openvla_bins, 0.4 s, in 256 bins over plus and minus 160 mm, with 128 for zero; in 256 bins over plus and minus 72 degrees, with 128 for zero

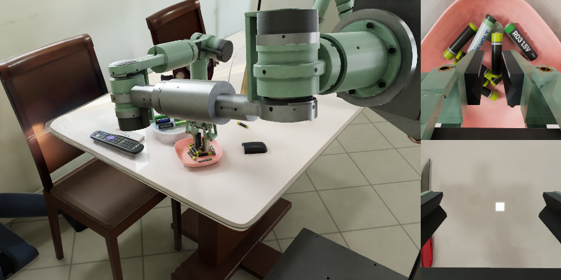R 316 -273 1601, -22 72 66, 59 -44 67, 75. L -26 14 1318, 2 80 59, 87 28 -41, 17. Camera 777, 0 -83 -55

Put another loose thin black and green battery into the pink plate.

128 128 128 128 128 128 255 149 99 139 129 107 110 66
